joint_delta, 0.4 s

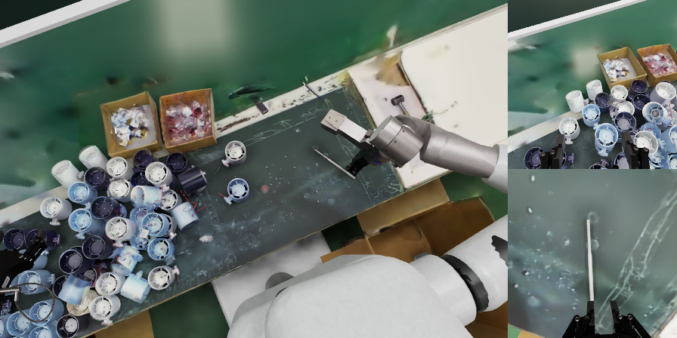R joints 6 77 -32 -127 105 67 -42, 263 -292 52, 8 4 -100, 45 -89 0, 19. L joints 30 44 -59 -121 -20 55 -64, 365 444 285, 76 -29 -58, -38 -92 -4, 70. Camera 152 48 983, 21 -9 -97, -40 -91 0

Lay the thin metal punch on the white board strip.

R548487452500529505468499
